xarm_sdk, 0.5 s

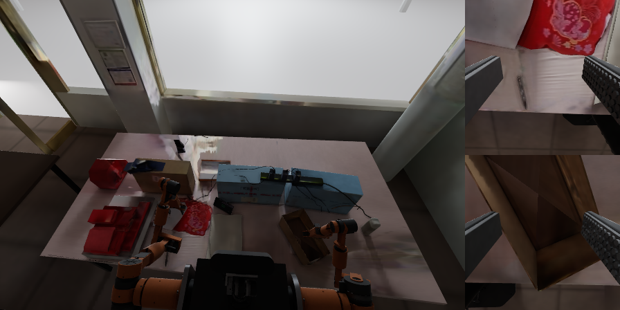R 365 -409 215, 23 -2 -97, -1 -100 1, 71. L 455 393 236, -1 -1 -100, 0 -100 1, 72. Camera -95 13 1419, 66 4 -75, 6 -100 -1
right.set_servo_cartesian([365.1, -409.4, 214.6, 179.1, -13.3, -0.7])
right.set_gripper_position(836)
left.set_servo_cartesian([455.3, 393.3, 235.6, 179.3, 0.8, 0.0])
left.set_gripper_position(838)

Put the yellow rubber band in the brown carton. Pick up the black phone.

right.set_servo_cartesian([357.1, -380.7, 211.6, 179.3, -12.2, 0.9])
left.set_servo_cartesian([465.5, 366.5, 228.0, 181.6, 0.2, -11.5])
